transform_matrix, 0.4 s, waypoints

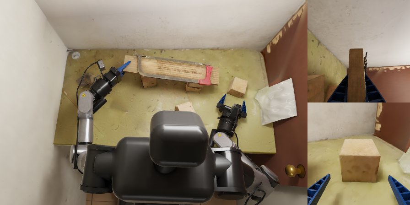R 386 -399 53, 92 -34 -21, -35 -94 0, 100. L 509 180 193, 77 -64 -4, 0 -7 100, 21. Camera -27 28 1275, 30 1 -96, 4 -100 0
right matrix: 0.195 -0.352 0.916 0.386 -0.072 -0.936 -0.344 -0.399 0.978 0.001 -0.208 0.053; gripper: 0.100
left matrix: 0.643 -0.004 0.766 0.509 0.764 -0.067 -0.642 0.180 0.054 0.998 -0.039 0.193; gripper: 0.021

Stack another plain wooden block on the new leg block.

right matrix: 0.205 -0.325 0.923 0.447 -0.073 -0.946 -0.317 -0.420 0.976 -0.002 -0.218 0.046; gripper: 0.101
left matrix: 0.642 -0.005 0.766 0.509 0.764 -0.068 -0.641 0.179 0.055 0.998 -0.040 0.193; gripper: 0.000
